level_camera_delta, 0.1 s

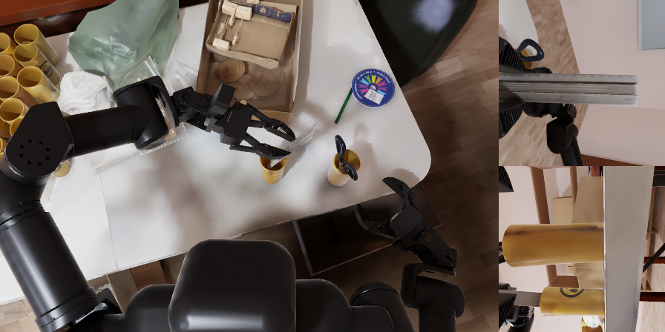R 284 1041 272, -66 -1 75, -75 0 -66, 94. L 78 887 326, 92 25 -30, -31 1 -95, 31. Camera 1138, 0 95 30, 100 0 0

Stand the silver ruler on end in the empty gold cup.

R500500500500500500499 L496529500499500500469
